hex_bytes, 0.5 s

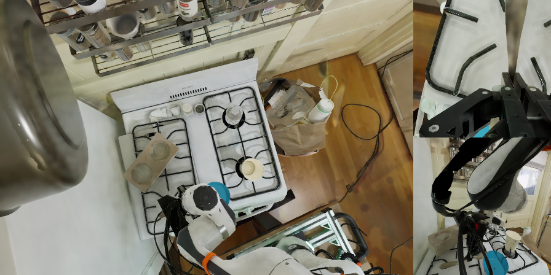R -82 1108 -128, -24 96 -16, -47 2 88, 6. Camera 1232, 0 99 11, 100 0 0

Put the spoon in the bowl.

5CB6917A17C6B8D7F4FFF
